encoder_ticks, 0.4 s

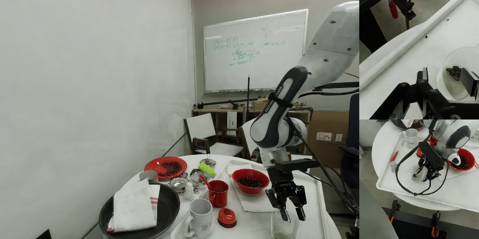R joints -6 29 -5 -131 31 126 8, 380 1 81, -38 46 -80, 72 69 5, 47. Camera 408 580 546, 55 -80 -24, -83 -55 -6
1985,2379,1987,554,2405,3477,2144,47

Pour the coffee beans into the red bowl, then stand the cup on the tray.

1988,2377,1994,535,2415,3514,2120,0
